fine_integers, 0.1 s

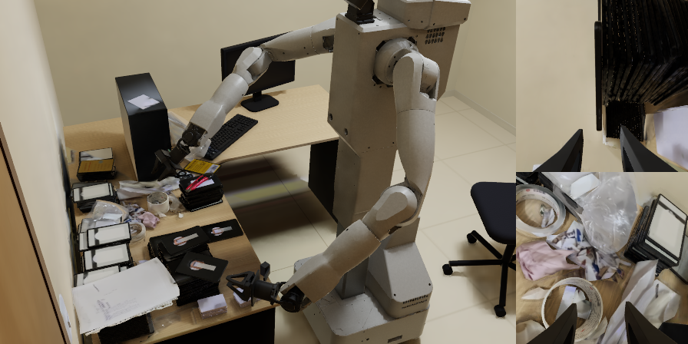R 790 -248 168, 75 1 -66, 36 -85 39, 38. L 678 349 116, 76 -65 -1, -1 1 -100, 29. Base. Head 0 50. Camera 1001 1488 1349, -28 -77 -56, -94 34 0
79020,-24801,16759,25762,7429,11730,3795,67754,34936,11607,-7946,17235,-17017,2929,0,0,0,0,8806

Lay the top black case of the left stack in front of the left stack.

79023,-24810,16759,25761,7427,11729,3948,68658,33666,10362,-8043,17305,-17000,2920,-1,0,-4,0,8823
